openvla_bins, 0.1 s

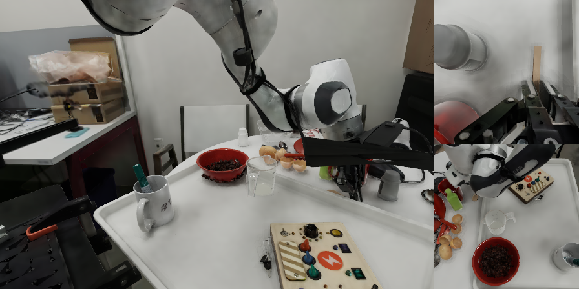R 350 135 615, 31 93 20, -73 36 -57, 8. Camera 399, -7 -92 -38

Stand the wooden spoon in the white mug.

127 122 124 128 128 128 1
